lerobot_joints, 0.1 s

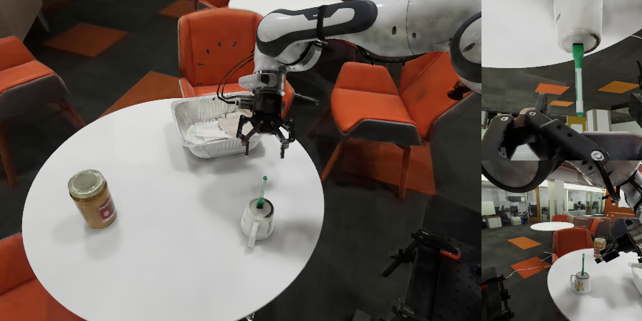R joints -37 70 31 -57 5 85 -137, 614 -77 207, -37 67 -64, -87 -49 -1, 88. Camera 412 458 769, 31 -63 -71, -86 -51 7
{"j1.pos": -37.1, "j2.pos": 69.7, "j3.pos": 30.6, "j4.pos": -57.1, "j5.pos": 5.1, "j6.pos": 85.2, "j7.pos": -137.0, "grip.pos": 100}

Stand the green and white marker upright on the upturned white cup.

{"j1.pos": -37.0, "j2.pos": 68.7, "j3.pos": 29.8, "j4.pos": -58.4, "j5.pos": 4.4, "j6.pos": 87.0, "j7.pos": -136.4, "grip.pos": 100}
